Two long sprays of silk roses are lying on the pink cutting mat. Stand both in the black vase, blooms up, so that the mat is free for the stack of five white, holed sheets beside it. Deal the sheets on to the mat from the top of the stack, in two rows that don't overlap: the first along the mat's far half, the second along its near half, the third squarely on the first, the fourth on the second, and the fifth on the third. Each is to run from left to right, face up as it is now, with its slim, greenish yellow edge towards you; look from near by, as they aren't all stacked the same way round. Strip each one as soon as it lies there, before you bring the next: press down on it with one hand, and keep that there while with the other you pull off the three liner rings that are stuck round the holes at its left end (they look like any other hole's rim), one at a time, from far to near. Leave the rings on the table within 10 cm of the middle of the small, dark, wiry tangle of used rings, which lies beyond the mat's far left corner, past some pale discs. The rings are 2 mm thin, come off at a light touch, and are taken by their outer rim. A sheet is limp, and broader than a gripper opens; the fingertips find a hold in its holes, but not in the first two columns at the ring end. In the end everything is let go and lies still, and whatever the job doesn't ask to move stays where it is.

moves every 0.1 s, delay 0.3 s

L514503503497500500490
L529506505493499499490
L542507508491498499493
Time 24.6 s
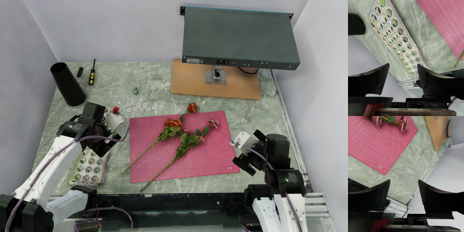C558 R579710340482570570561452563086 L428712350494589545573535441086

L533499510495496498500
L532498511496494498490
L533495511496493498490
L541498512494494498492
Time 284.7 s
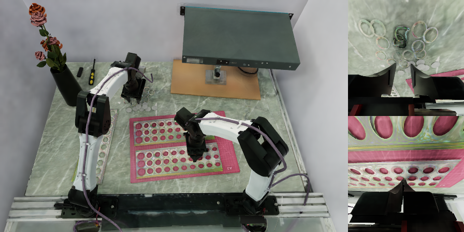C558 R526740340499600501600501508000 L456737417505596528598501479044

R506504496 L500495505503501499500
R506504496 L499486498501502500500
R506504496 L498476492500503500500
R506497496 L494473482499508502500
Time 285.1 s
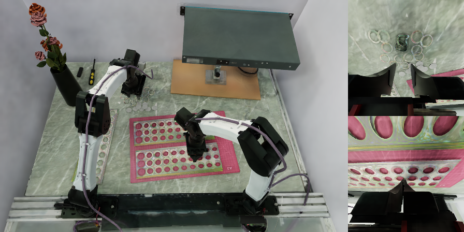C558 R526740340499600501600501508000 L456734421507594534597501478044

R506491496 L489470474498513503500
R506485496 L483472464497519504500
R506479497 L478478457495523505500
R510474502 L476486453494526506500
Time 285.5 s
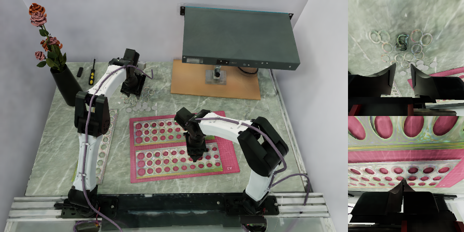C558 R526740340499600501600501508000 L455732420507594533596502473044

R512470510 L476492452493528507500
R521469520503499502500 L477494451493529507500
R531470527503499502500 L478493452493530507500
R526475523503498502500 L485493463495522505500
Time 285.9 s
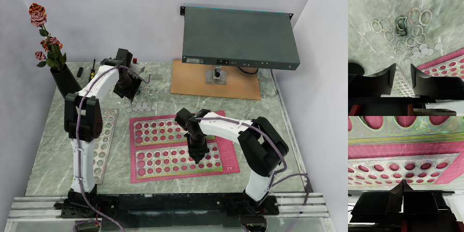C558 R528738338503600497600497508000 L449727411510595529589505455044

R528477523502497501500 L485493464495521505500
R528477523503495501500 L484495462495522505500
R524478521503496502500 L486497464494519504500
R530478525503497502500 L484496462494520504500
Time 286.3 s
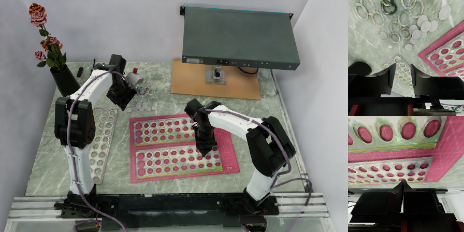C558 R536734344502600497600498505000 L443725401510597523575507434044

R532477526503496502500 L483495461494521505500
R526478523503496502500 L486498462494518504500
R530478524503496502500 L484500459493520505500
R532480524502495501500 L483503459493521505500
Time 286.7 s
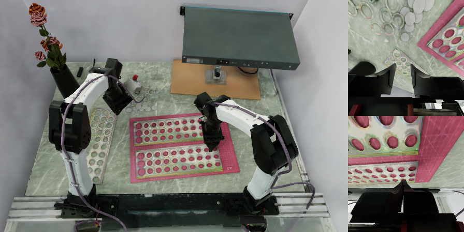C558 R544731350502600496600498506000 L439725393510598518559509420044

R528482520502495501500 L485505462493518505500
R530483522502496501500 L482507459493520505493
R531485521500496500500 L480509457493523506493
R527486519500496500500 L477512451492525507490
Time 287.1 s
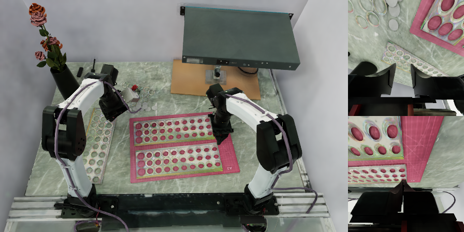C558 R552727357501600498600499506000 L435725385509599513545508411044

R523488517500497500500 L478511455493525507494
R515490509500496500500 L482508464495521506500
R509491505500496500500 L484507470496518506495
R506492504 L485507473496515506495
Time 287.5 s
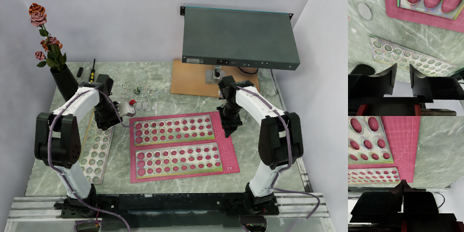C558 R560725363501600499600499506000 L430728374507600506526504404035

R505492504 L486507474496513505500
R505492505 L488506475495511505500
R505493505 L489505477495509504500
R504493505 L491504479495507504500
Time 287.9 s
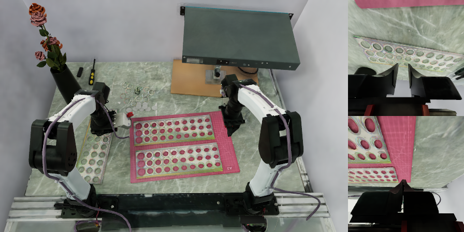C558 R562724363501600498600499509000 L426730368504600504509504400029

R504494504 L492505478495506504500
R502496502 L492505477495506504500
R501498500 L491505476495506504500
L492504478495505504500
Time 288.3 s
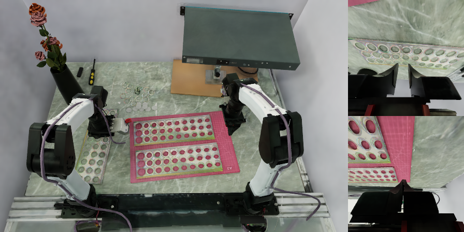C558 R562723364501600499600499509000 L424731366503600503500503400028

L493503480495503503500
L495503483496502503500
L495503483495501502500
L496503483495500502500
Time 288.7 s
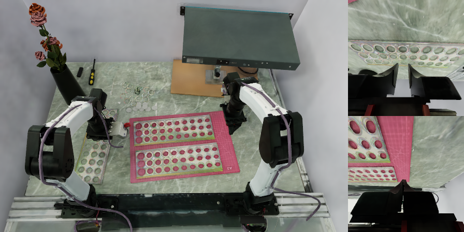C558 R563723365501600499599499510000 L423732364501600503495503400028

L496503483495500502500
L497502485496500502500
L497501488496500502500
L498500492
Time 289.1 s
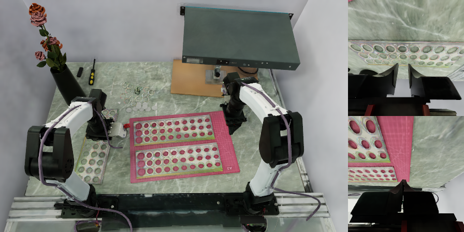C558 R563723365501600499599499510000 L423732363501600503493503400028

L500501495
L500501497
hold
hold
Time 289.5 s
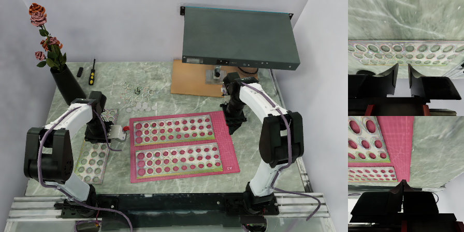C558 R563723365501600499599499510000 L422732360499600500493500400028

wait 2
L502507499
L502512498
L502513498
L502513502
L502512506
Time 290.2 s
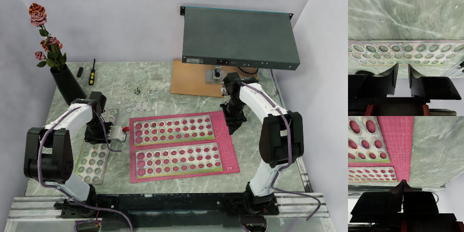C558 R563723365501600499599499510000 L421733358499600498493498400028

L502512507
L502513507
L502513507
L502511506
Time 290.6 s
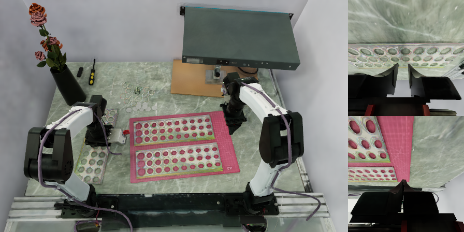C558 R563723365501600499599499510000 L421736358499600498493498400028

L501511506
L501511506
L501510505
L501508505
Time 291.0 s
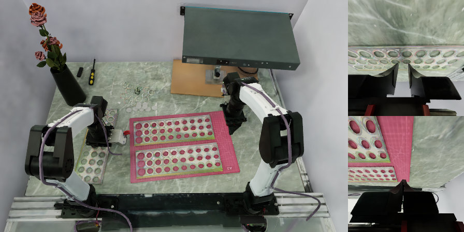C558 R563723365501600499599499510000 L421738358499600499493499400028

L501506504
L501505504
L501505503
L501505503
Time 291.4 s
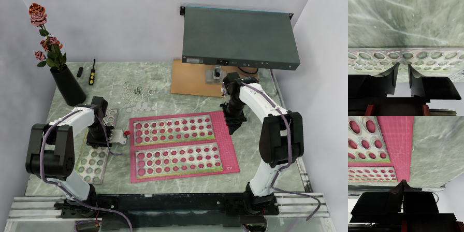C558 R563723365501600499599499510000 L421739359499600499493499400028

L501504503
L501503502
L501501501
hold
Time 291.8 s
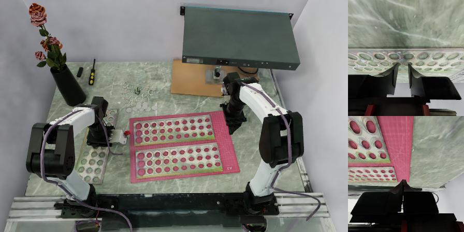C558 R563723365501600499599499510000 L421740359499600499493499400028

hold
L501501500500500499472
L501501500500500499472
L501501500500500499483
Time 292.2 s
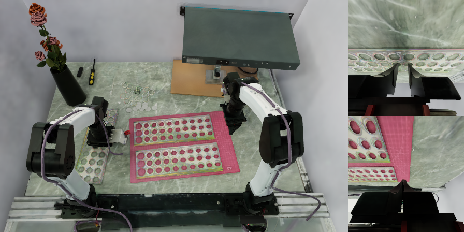C558 R563723365501600499599499510000 L422740359499600499494499400028

L501501500500500499491
L501501500500501499491
L501501500500501499491
L501486500
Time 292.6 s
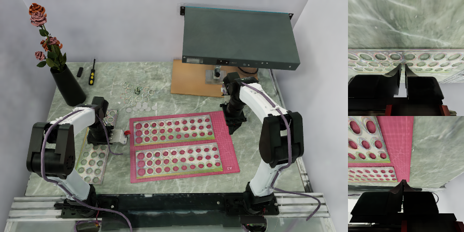C558 R563723365501600499599499510000 L421740359499600499495499400009

L501471500
L502458502501500499491
L504447504502499499491
L512448505503494499491
L519456502501489498491
L530469501500482498491
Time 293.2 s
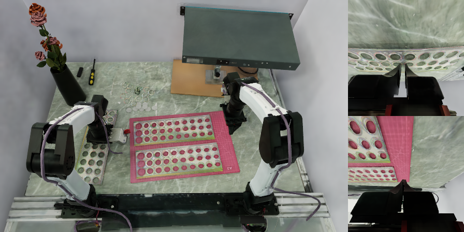C558 R563723365501600499599499510000 L421736360498600498495498400009

L536478501499476497491
L540485503499471496491
L542489504499469496491
L542489506500467496491
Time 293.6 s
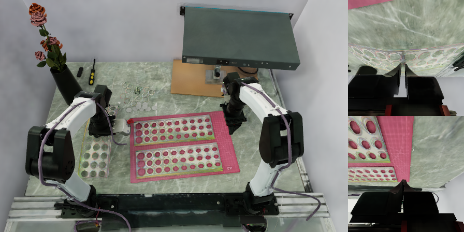C558 R563723365501600499599499510000 L427725363499600501503501400009

L543487507501467496491
L544487508501466495491
L544487508500466495491
L544487508500466495491
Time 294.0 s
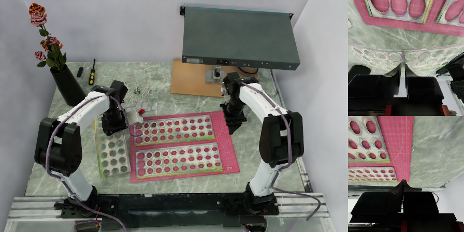C558 R563723365501600499599499510000 L440725365500600500528500404009

L544487508500467495491
L545486507501467495491
L545486507501467496491
L545486508501467496491
